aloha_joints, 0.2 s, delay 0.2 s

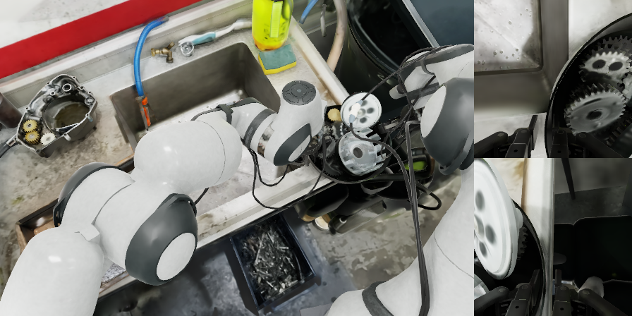R joints -27 36 -6 -117 52 146 -91, 517 -557 32, 27 30 -92, 26 -94 -23, 21. L joints -35 59 -21 -79 9 143 -65, 458 -322 32, -5 -23 -97, 23 -95 21, 20. Camera 82 -41 1015, 39 -7 -92, -18 -98 0
[-0.613, 1.034, -0.358, -1.371, 0.162, 2.491, -1.137, 0.23, -0.473, 0.624, -0.101, -2.050, 0.903, 2.543, -1.584, 0.24]

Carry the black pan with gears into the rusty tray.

[-0.616, 0.996, -0.373, -1.371, 0.155, 2.492, -1.139, 0.00, -0.451, 0.543, -0.104, -2.109, 0.882, 2.503, -1.545, 0.00]
